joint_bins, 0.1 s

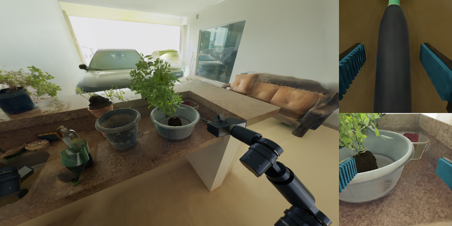R joints 138 -83 48 106 0 -71 -145, 669 -242 237, 93 28 -26, 29 -96 1, 80. L joints -10 14 57 -88 -43 55 -123, 448 875 -80, 13 64 -76, 98 -20 0, 52. Torso joints 527. Base. Camera 144 0 589, 86 -1 -51, -1 -100 0

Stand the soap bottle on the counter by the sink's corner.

128 128 128 128 128 128 128 223 128 128 128 128 128 128 128 143 128 128 128 128
